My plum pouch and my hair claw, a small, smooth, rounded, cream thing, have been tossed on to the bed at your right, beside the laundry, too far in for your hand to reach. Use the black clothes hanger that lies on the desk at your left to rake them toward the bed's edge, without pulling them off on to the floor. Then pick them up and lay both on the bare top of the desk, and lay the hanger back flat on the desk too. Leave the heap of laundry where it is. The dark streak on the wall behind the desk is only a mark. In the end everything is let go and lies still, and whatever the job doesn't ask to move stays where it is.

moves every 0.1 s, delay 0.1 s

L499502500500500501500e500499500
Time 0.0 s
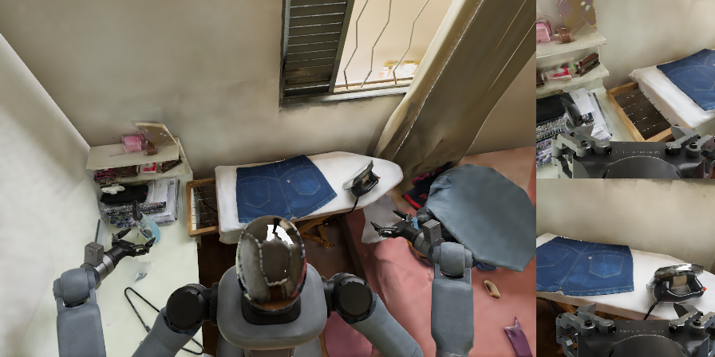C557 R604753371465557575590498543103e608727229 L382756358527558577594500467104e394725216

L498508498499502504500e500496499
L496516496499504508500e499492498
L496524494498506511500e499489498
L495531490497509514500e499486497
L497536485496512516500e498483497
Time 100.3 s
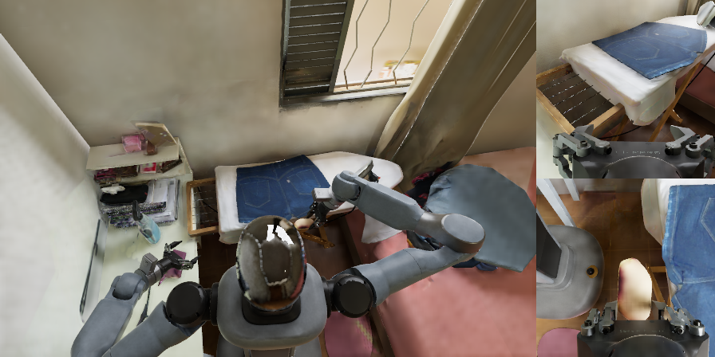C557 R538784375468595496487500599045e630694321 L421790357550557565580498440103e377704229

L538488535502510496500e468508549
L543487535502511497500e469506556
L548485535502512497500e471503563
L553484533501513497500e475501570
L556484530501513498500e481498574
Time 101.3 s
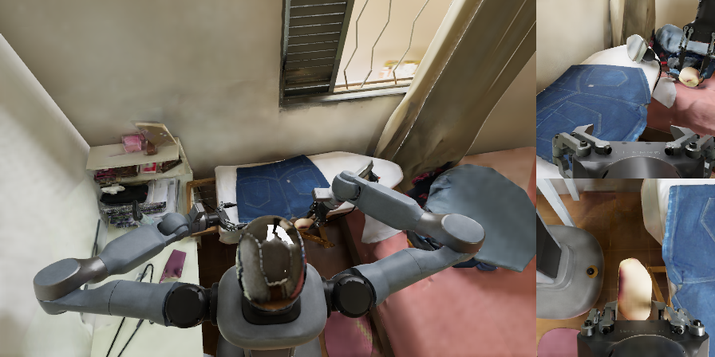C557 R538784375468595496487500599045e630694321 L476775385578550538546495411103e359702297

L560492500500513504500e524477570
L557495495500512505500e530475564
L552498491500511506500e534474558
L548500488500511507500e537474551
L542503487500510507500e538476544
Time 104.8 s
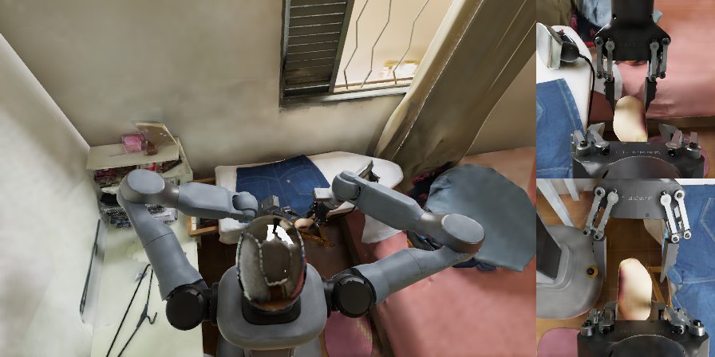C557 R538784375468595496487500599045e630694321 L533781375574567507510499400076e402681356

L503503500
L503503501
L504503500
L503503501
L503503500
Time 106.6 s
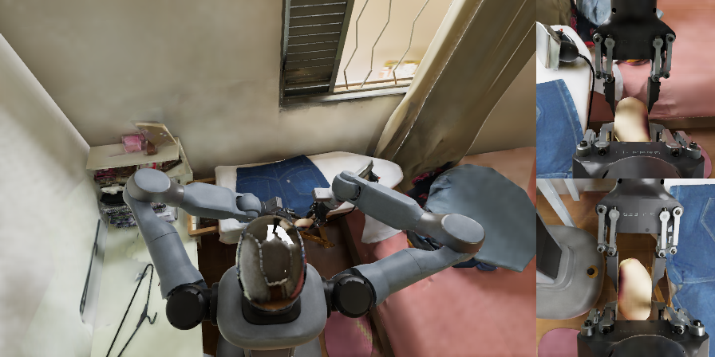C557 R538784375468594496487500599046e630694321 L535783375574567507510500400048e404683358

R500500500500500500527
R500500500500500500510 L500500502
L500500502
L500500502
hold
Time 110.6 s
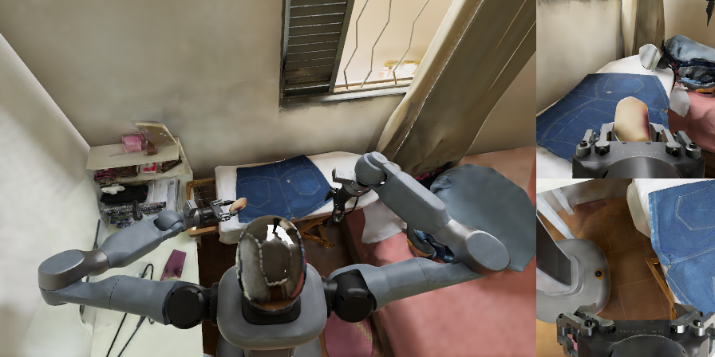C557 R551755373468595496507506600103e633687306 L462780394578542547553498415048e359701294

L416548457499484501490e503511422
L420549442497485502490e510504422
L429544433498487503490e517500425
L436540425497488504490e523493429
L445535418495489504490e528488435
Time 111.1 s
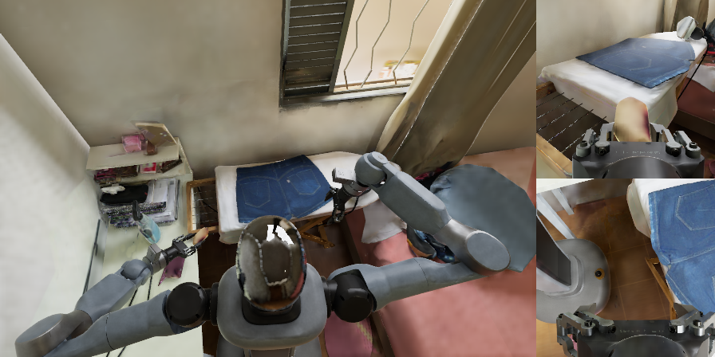C557 R551755373468595496507506600103e633687306 L421803367562546564572498431048e363705255

L455529416495490505490e531484441
L464523417495492505490e533481449
L474517421495493504490e533481457
L480513428495494504490e531481465
L487508438496495503490e528483472
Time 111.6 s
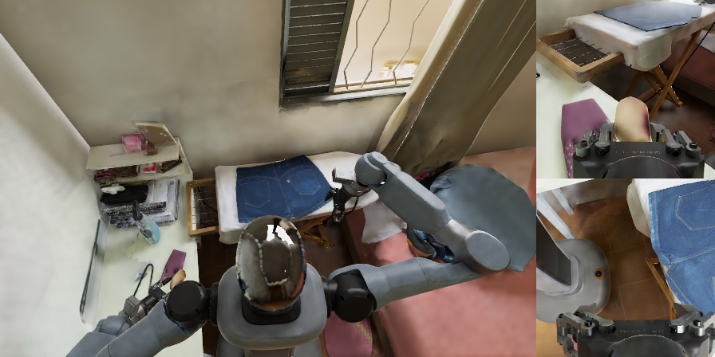C557 R551755373468595496507506600103e633687306 L402816325547556568582500443048e378697228

L491504450497496503490e524485479
L495502463497498502490e517489486
L497500479e510493493
L498499493e503498498
hold
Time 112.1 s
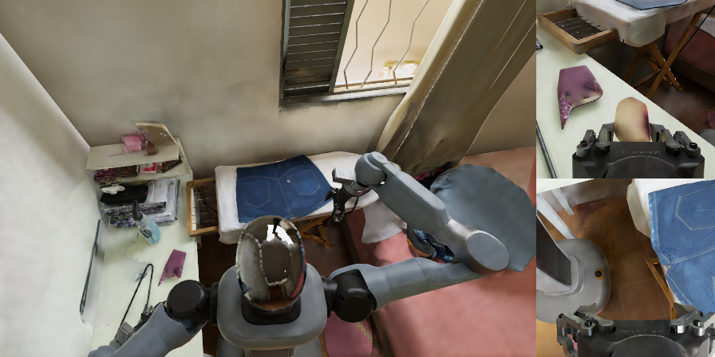C557 R551755373468595496507506600103e633687306 L398818305542561567585499447048e388691219

hold
hold
hold
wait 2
L500505500
L500510500
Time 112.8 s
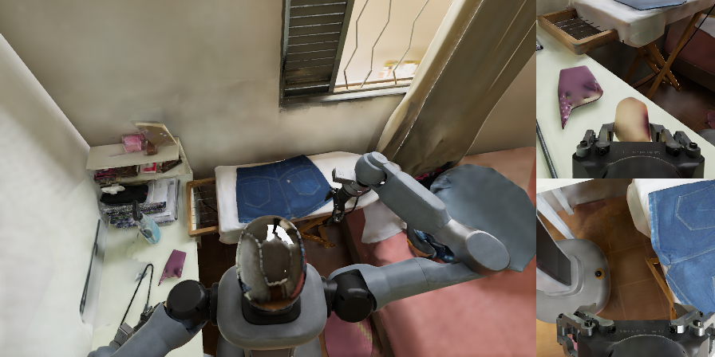C557 R551755373468595496507506600103e633687306 L398818305542561567584500446048e388692218

L500513501e514524485
L500514501e519529481
L498515502
L498515502
L499516500e507520494
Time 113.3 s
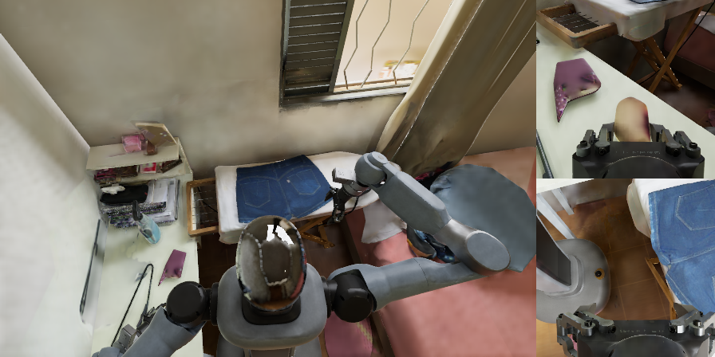C557 R551755373468595496507506600103e633687306 L399824305543561567584500446048e392701214

L499516500e510522492
L498510500500498500528
L498504501499499500528
L499502500499500500525
L500501500500500500509
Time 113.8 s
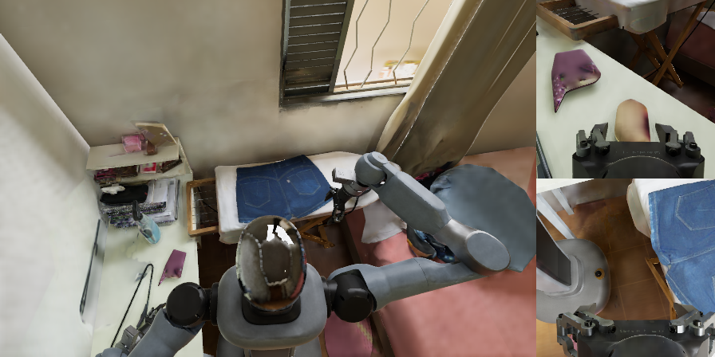C557 R551755373468595496507506600103e633687306 L399829305542561567585500447070e394707212

hold
hold
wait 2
L498488497
L495476493
L496460488500500500529
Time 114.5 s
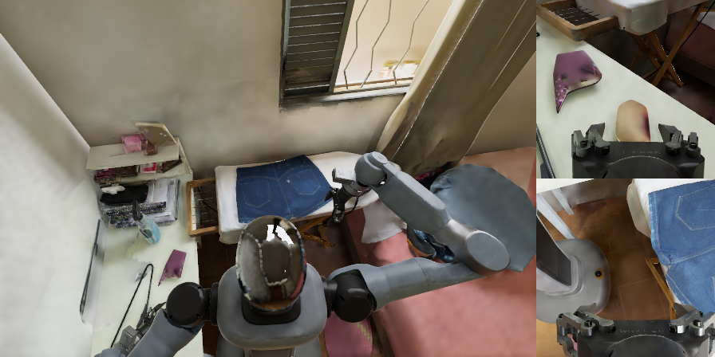C557 R551755373468595496507506600103e633687306 L397825304542561567585500447074e397703211

L498450486500500500529e532468483
L501445484500501500521e542469480
L500445486500500500506
L501469493
L502491498e510496496
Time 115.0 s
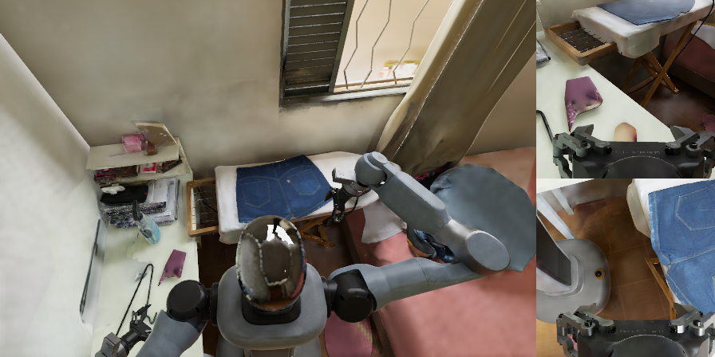C557 R551755373468595496507506600103e633687306 L396802297542561567585500447103e408689206

L502499501e506505496
hold
hold
hold
hold
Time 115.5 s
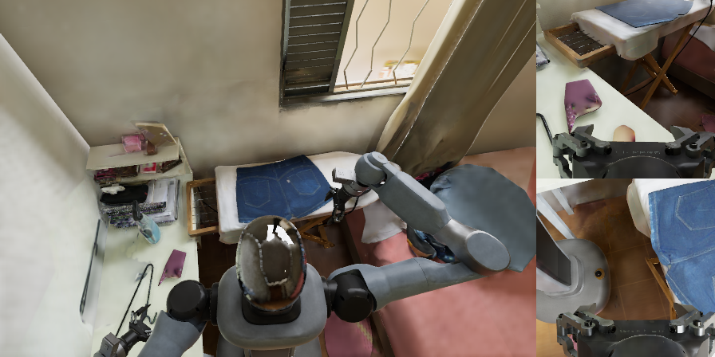C557 R551755373468595496507506600103e633687306 L397801297542561567585500447103e410688205

hold
hold
hold
hold
hold
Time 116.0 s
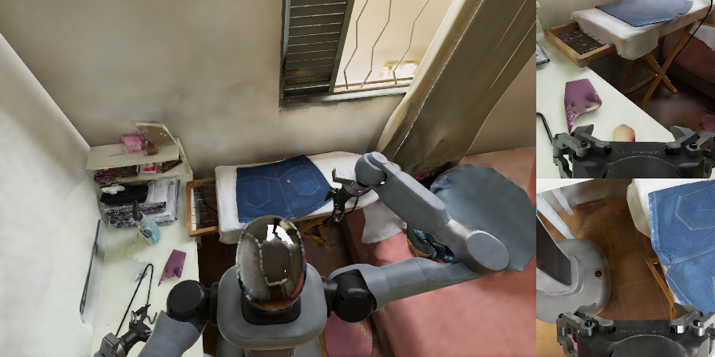C557 R551755373468595496507506600103e633687306 L396801297542561567585500447103e410688205

hold
hold
hold
hold
hold
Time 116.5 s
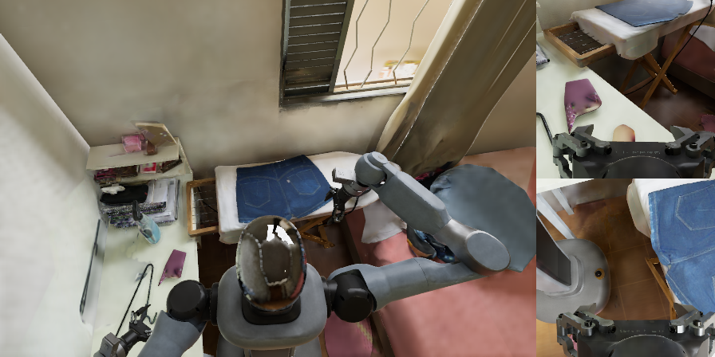C557 R551755373468595496507506600103e633687306 L397801297542561567585499447103e410688205

hold
hold
hold
hold
hold
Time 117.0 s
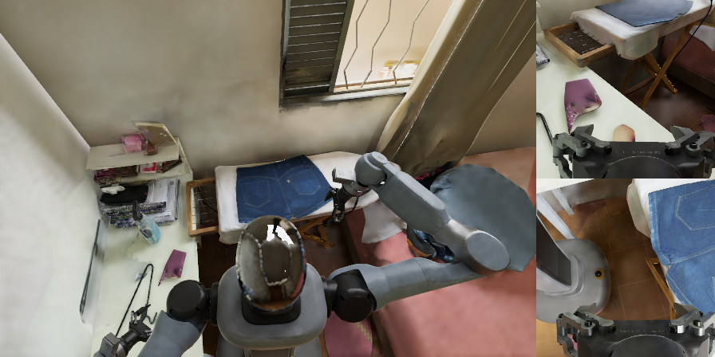C557 R551755373468595496507506600103e633687306 L397801297542561567585499447103e410688205

done
